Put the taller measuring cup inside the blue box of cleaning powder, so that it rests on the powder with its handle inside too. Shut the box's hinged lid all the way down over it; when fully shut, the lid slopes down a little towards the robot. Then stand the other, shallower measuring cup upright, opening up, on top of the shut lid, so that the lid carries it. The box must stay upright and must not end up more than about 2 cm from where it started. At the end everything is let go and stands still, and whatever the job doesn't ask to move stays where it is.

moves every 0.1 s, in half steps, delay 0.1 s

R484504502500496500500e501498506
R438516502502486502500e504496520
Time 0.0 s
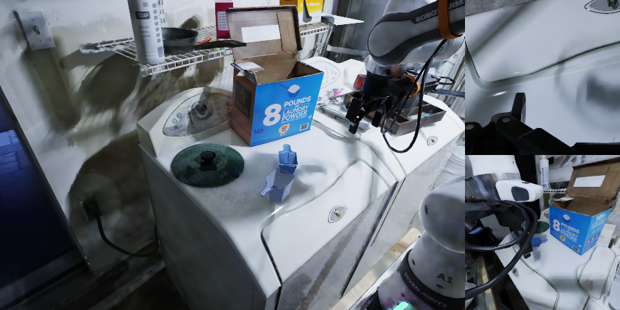C535 R593597417500600500411500455089e619495305

R371532497506470503500e506492540
R305550482509454505500e504488562
R258566454509446505500e498486577
R245572426507442507500e486484582
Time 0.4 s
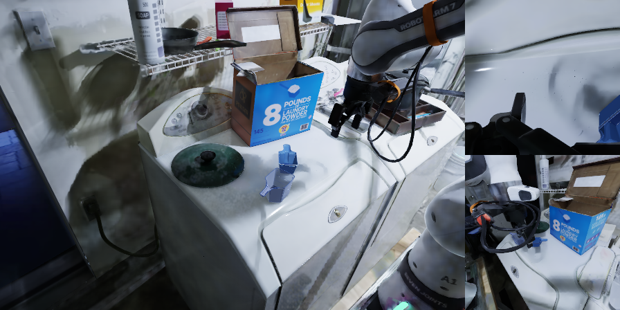C535 R566603414497600505424501435089e619494312

R261570406507446507500e478486577
R305560403505454508500e472490563
R367544423503468508500e478492542
R429524457501484506500e486496524
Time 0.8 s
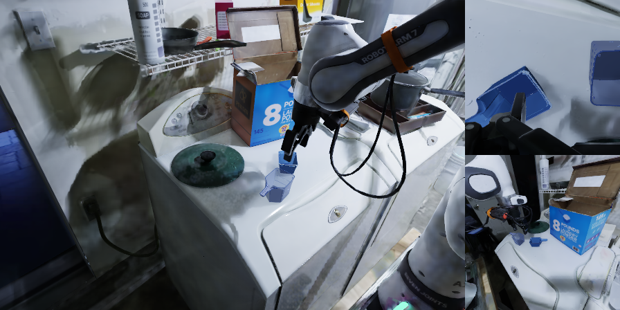C535 R538611402494600506441502419089e617493320

R472510483498496504500
R492500497
R496498498
R496498498
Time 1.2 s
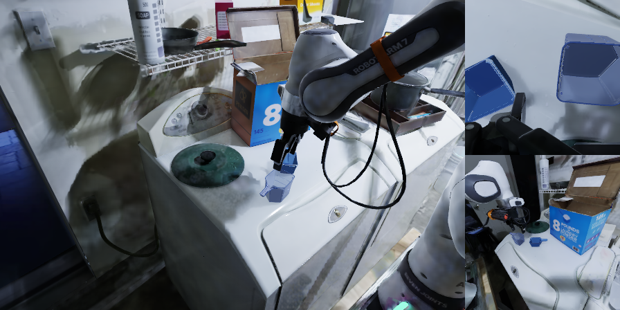C535 R535612400493600506443501418089e616493322

R496498498
R496498498
hold
hold
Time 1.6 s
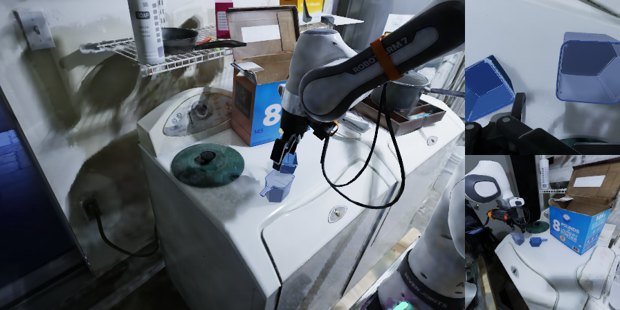C535 R535612400492600506442500418089e616493322

hold
hold
R508516503500504502460
R517530506500508500460
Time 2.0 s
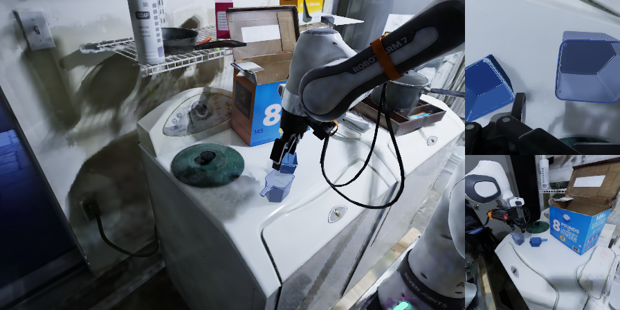C535 R535613400492599506442500419082e616492322

R525542508500512500460
R523540508500512498460
R517540508502508498469
R511536509502506498479
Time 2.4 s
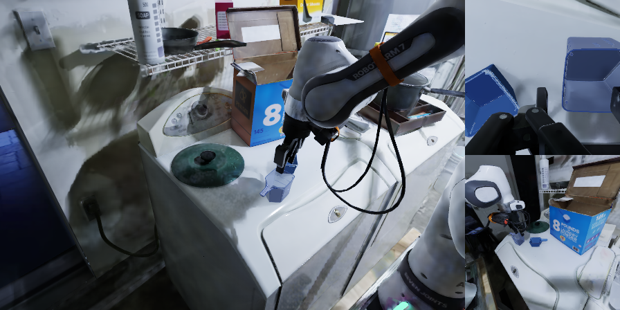C535 R536617400491599506439499421048e615492324

R509532507502504498488
R509530507
R509528507
R509528507
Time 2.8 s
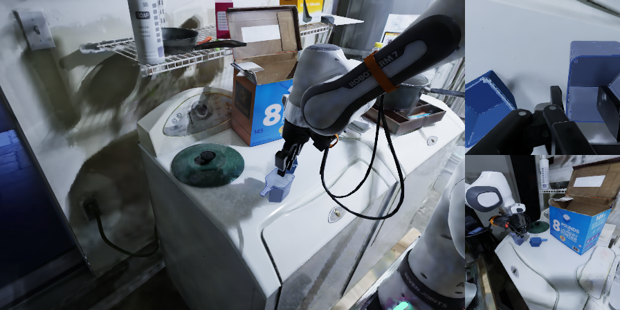C535 R536621400491599506438499421036e612492325

R509528507
R509524505
R509518505
R507512505
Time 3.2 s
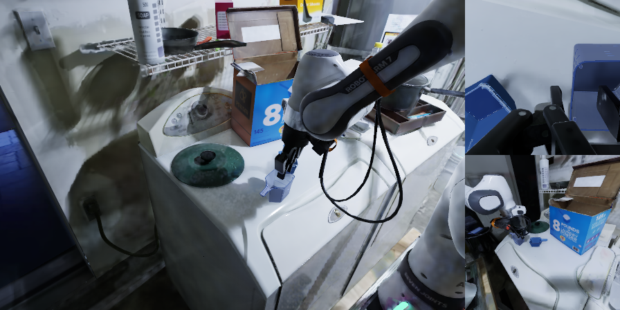C535 R537623401491599506438499421036e611492327

R507508505
R506506503
R506506503
R506504503
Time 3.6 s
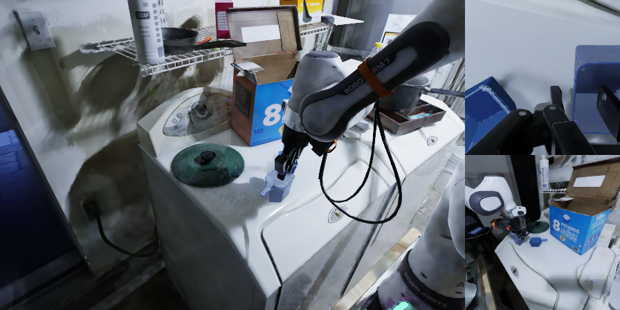C535 R537624401491599506438500422036e610492327

R502502502
hold
hold
hold
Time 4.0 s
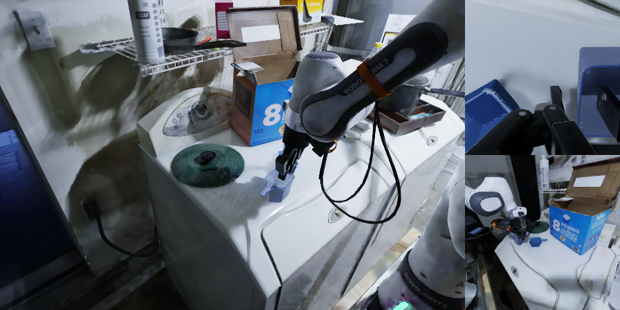C535 R538624401492599506437500422036e610492327

hold
hold
hold
R502500500500500500464
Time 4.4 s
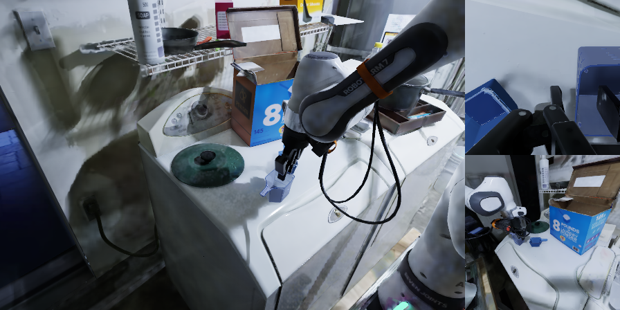C535 R537624401492599506437500422035e610492327

R502500500500500500464
R502500500500500500466
R500500500500500500476
R500500500500500500486
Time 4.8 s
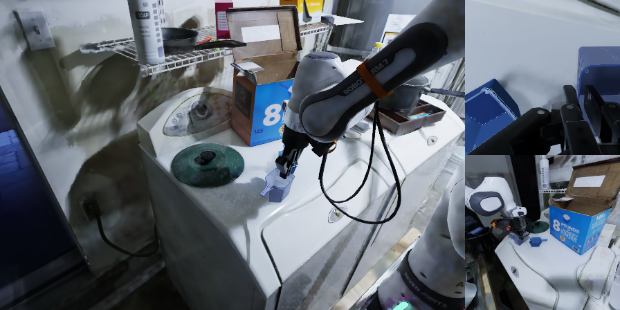C535 R537624401492599506437500422005e610492327

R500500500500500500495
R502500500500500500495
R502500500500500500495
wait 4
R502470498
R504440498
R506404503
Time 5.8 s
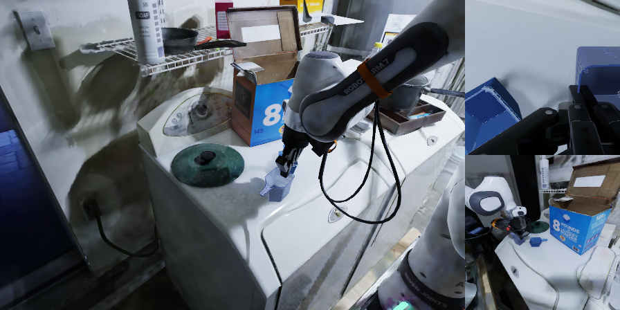C535 R537622401491599507437500422004e612492326

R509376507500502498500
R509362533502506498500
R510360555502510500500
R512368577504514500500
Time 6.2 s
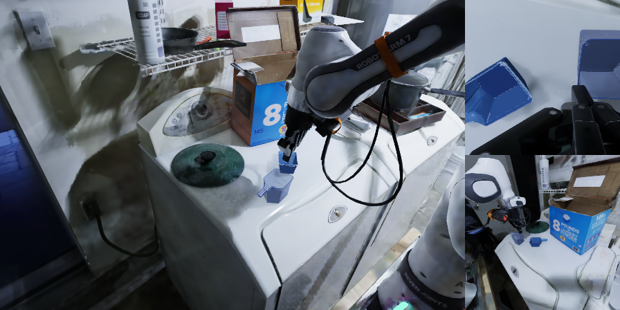C535 R538604406490599508435500424000e618493320

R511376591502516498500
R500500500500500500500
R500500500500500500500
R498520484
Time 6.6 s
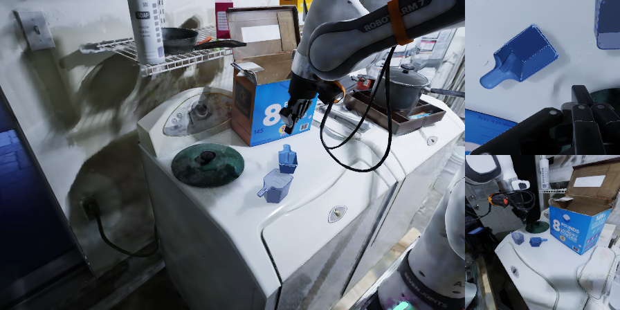C535 R539597411489599510432500427000e619493318

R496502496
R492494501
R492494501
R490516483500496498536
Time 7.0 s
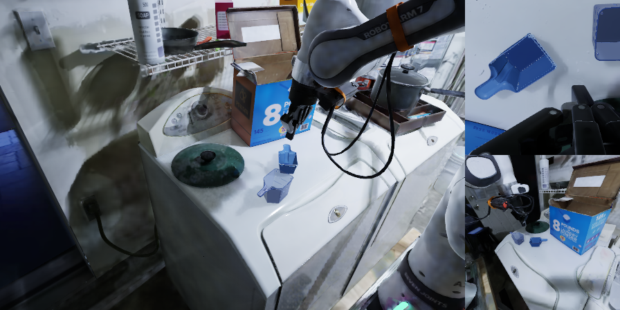C535 R539598411489599509432500427001e619493318

R486540463500494498536
R486542461500494498534
R483556451498492496524
R485564449498492496515
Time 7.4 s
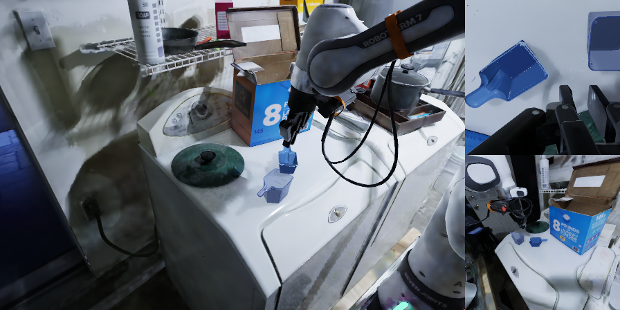C535 R538603407490599509433500425030e619493319

R485560453498492496506
R486564465500494496500
R488560479
R489554489
